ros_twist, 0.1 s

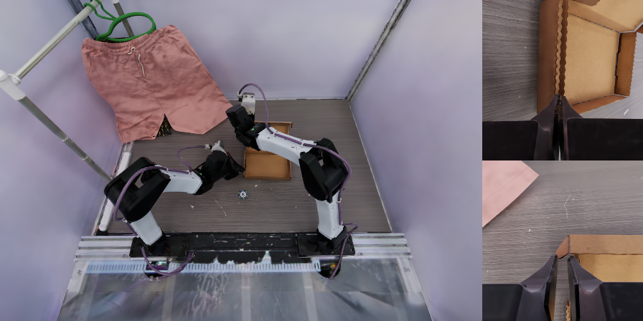R 468 -16 147, 88 -2 -48, -4 -100 -3, 9. L 306 -2 47, 65 -53 -55, 2 -71 70, 0. Camera -116 -7 855, 49 1 -87, -1 -100 -1

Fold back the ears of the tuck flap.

right_twist: {linear: {x: -0.023, y: 0.000, z: 0.010}, angular: {x: -0.01, y: -0.01, z: -0.03}}
right_gripper: {position: 0.009}
left_twist: {linear: {x: 0.000, y: 0.000, z: 0.000}, angular: {x: 0.00, y: 0.00, z: 0.00}}
left_gripper: {position: 0.000}
